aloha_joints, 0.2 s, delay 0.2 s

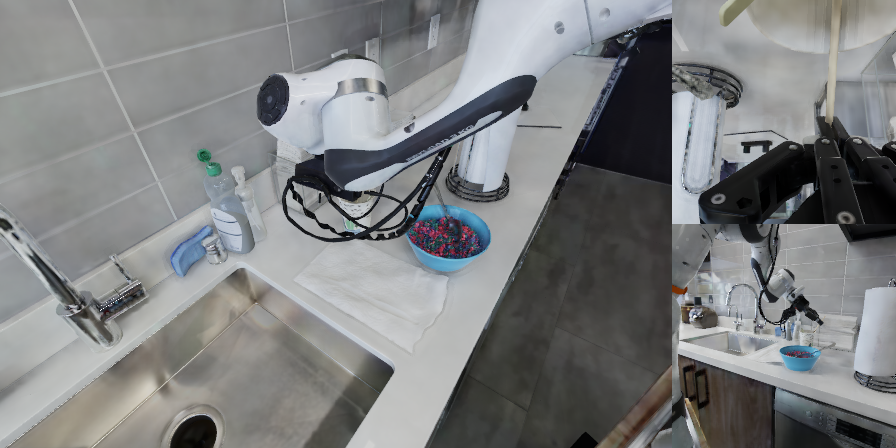R joints 6 29 23 -92 -65 103 117, 695 106 335, 32 -70 -64, 91 41 0, 5. Camera 159 492 700, 67 -36 -64, -52 -86 -5
[0.102, 0.514, 0.397, -1.600, -1.134, 1.799, 2.041, 0.05]

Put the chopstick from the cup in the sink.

[0.108, 0.436, 0.404, -1.480, -1.062, 1.694, 1.879, 0.00]
